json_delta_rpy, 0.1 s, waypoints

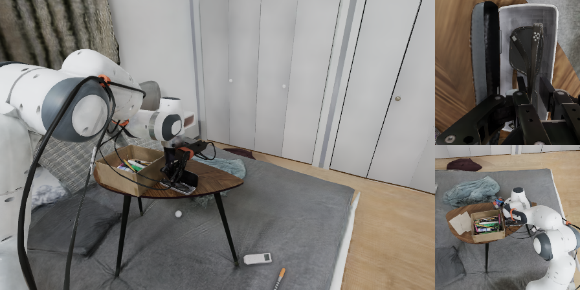R 593 31 36, -1 3 -100, -99 14 1, 22. Camera -84 -475 567, 83 38 -41, 42 -91 -1

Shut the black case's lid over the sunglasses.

{"arm": {"position": {"x": -0.4, "y": 0.2, "z": 28.8}, "rotation": {"roll": -1.6, "pitch": -0.5, "yaw": -0.6}}}
